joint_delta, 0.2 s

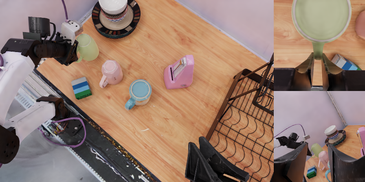R joints 25 36 20 42 -21 46, 212 -118 334, 62 68 40, 76 -38 -53, 36. L joints 34 59 40 -41 19 26, 211 399 100, 57 -1 -82, 4 -100 4, 13. Camera 132 2 763, 19 17 -97, 65 -76 0

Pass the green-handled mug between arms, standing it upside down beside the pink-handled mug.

R500500500500500500501 L494490468523475491487
